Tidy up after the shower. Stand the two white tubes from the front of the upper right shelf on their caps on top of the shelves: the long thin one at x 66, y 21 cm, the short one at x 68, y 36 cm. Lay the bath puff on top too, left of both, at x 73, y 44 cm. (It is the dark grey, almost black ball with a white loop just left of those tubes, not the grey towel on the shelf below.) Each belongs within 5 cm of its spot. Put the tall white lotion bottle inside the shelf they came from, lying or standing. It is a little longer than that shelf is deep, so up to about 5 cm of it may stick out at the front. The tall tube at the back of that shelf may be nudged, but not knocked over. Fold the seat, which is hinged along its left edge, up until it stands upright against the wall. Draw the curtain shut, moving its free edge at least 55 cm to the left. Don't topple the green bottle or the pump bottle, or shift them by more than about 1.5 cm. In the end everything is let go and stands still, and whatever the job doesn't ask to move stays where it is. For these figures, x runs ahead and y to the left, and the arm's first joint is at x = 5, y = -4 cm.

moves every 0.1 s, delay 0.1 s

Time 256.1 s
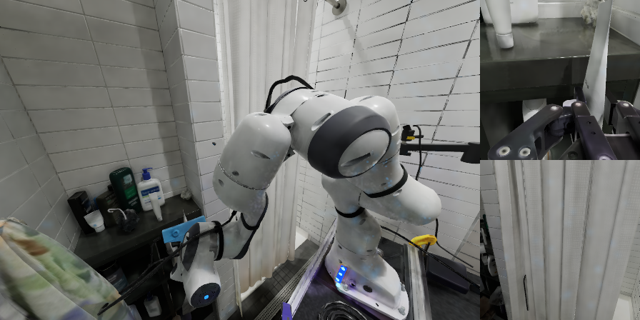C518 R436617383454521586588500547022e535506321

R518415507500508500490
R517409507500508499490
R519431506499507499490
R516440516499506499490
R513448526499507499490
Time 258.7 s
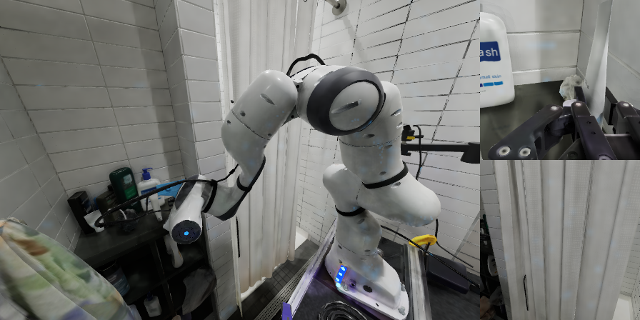C518 R431590405463522590592498538022e542495334

R500500503
hold
hold
R500500498
hold
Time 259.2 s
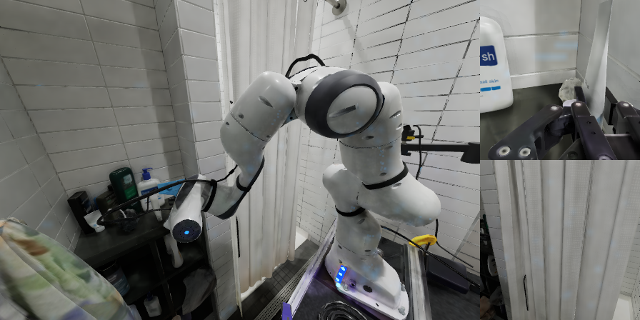C518 R431590406463521591593499538022e541495334

hold
hold
R501500499500500500524
R501500499500500500524
R501500499500500500524
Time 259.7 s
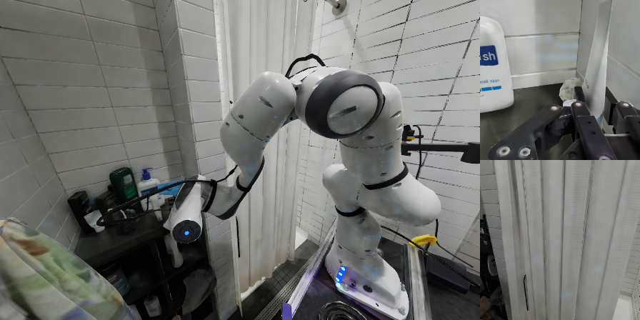C518 R431590406463521591593499538026e541495333

R501499500500500500516
R501498501500500500508
R501498501
R501498501
R501498501
R501498501
R501498501
R501498501
R501498501
R506498488
R511498476
R517498463
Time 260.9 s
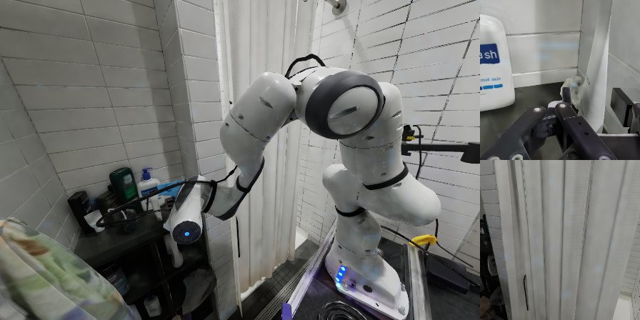C518 R431590405463521590592499538046e542495333

R522498455
R525499454
R524499460
R522499468
R518499480499503500500
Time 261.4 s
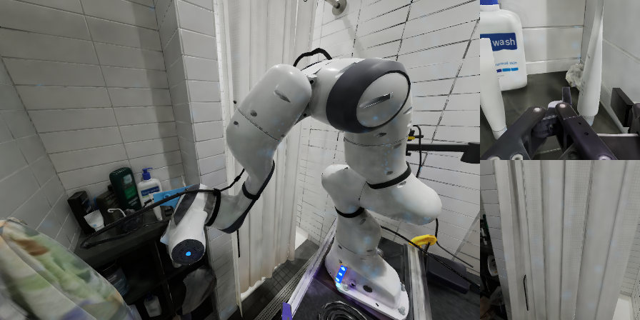C518 R435590390461520590592499540046e546493330

R517499485499503500500
R516499487499503500500
R515500486499503500500
R515500485
R514500486
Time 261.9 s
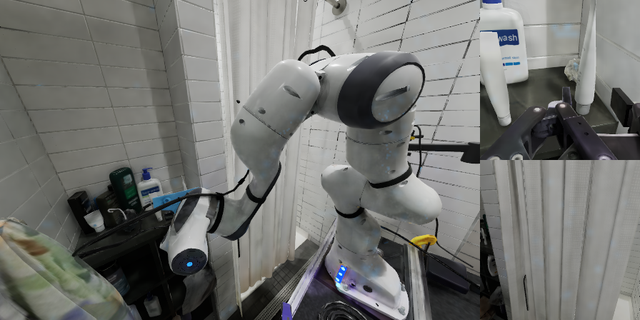C518 R438590385461520590592500540046e548492329

R514500487
R513499488
R513499489
R512499491
R511500494
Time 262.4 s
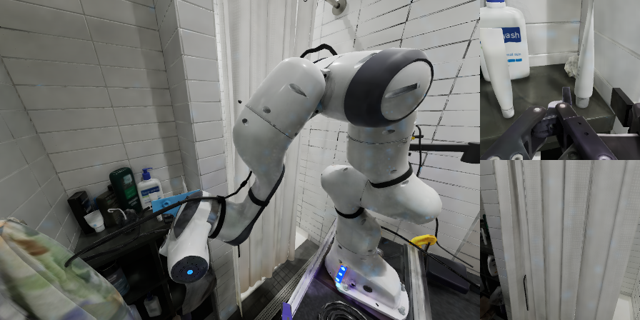C518 R439590382461520590592500540046e549492328

R510500496
R510500497
R510500497
R510500497
R508499497
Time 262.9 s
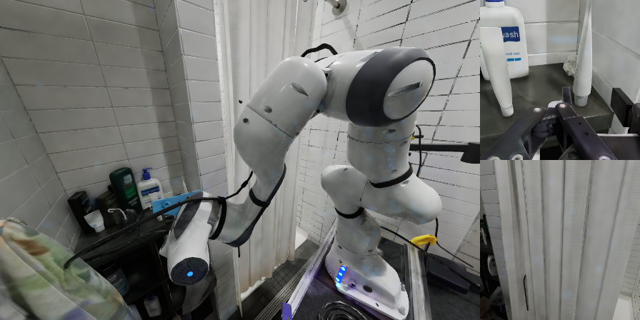C518 R440590381462520590592500539046e549491328

R505499497
R503499498
hold
hold
hold
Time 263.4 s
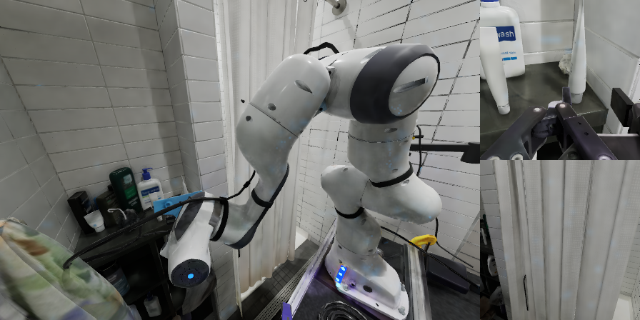C518 R442590380463521591593500537046e550491328

hold
hold
hold
hold
hold
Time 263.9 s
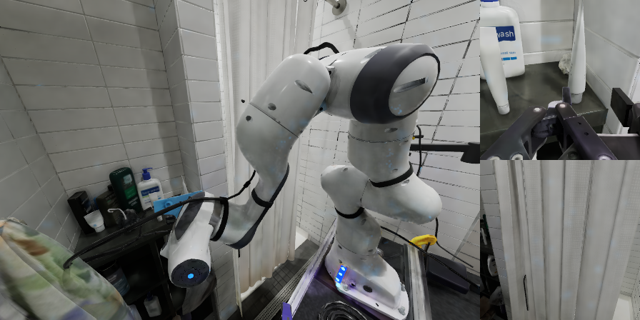C518 R442590380463521591593500537046e550491328

hold
hold
hold
hold
hold
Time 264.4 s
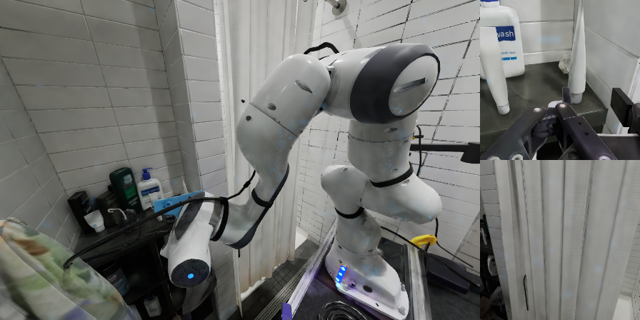C518 R442590380463521591593500537046e550491328

hold
hold
hold
hold
hold
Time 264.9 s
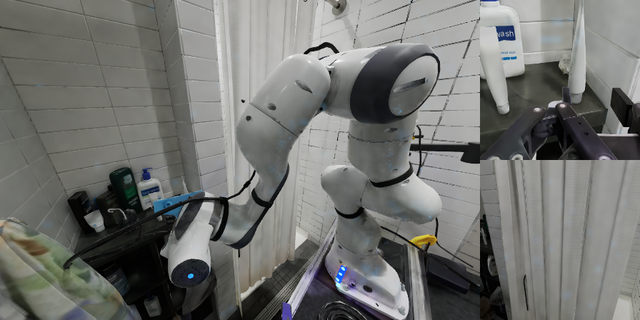C518 R442590380463521591593500537046e550491328

done
